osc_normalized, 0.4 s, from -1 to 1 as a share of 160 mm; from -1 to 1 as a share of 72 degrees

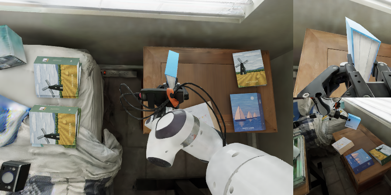R 602 151 134, 79 -28 -54, -10 -93 34, 30. Camera 427 323 876, 15 -9 -98, -5 -100 8

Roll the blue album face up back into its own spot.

[0.277, -0.092, -0.166, -0.395, 0.147, 0.421, 1.00]
